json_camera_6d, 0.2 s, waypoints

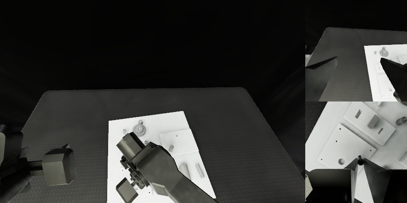R -34 259 493, -16 51 85, 72 -53 45, 10. L -247 112 316, -9 -18 98, 100 -6 8, 86. Camera 602, 3 -62 -79
{"right": {"position": [-0.034, 0.259, 0.493], "rotation": [-0.678, -0.680, 0.279, 0.717, -0.530, 0.452], "gripper": 0.010}, "left": {"position": [-0.247, 0.112, 0.316], "rotation": [-0.045, -0.981, -0.189, 0.995, -0.060, 0.076], "gripper": 0.086}}

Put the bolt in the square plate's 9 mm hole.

{"right": {"position": [-0.033, 0.262, 0.497], "rotation": [-0.682, -0.677, 0.277, 0.714, -0.533, 0.454], "gripper": 0.007}, "left": {"position": [-0.247, 0.112, 0.316], "rotation": [-0.045, -0.981, -0.190, 0.995, -0.061, 0.076], "gripper": 0.086}}
